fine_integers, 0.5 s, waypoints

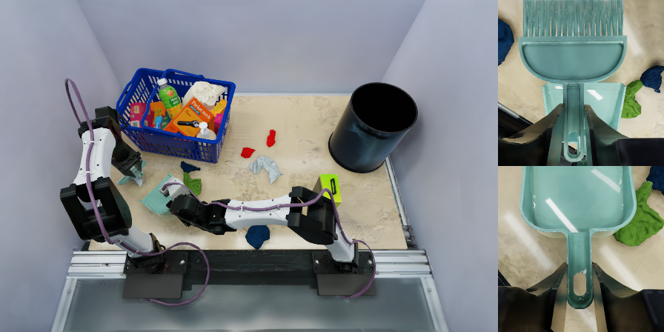R 159 219 99, 51 62 -59, 77 -63 1, 26. L 275 387 149, 12 15 -98, 79 -62 0, 21. Camera -163 9 978, 48 -1 -88, 0 -100 1
15949,21915,9903,-22657,-10819,-11501,2567,27480,38692,14929,-27417,-13388,-2594,2139

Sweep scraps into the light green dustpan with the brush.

16617,24857,9361,-21801,-11252,-11399,32,29663,41162,15965,-26869,-13848,-2857,0
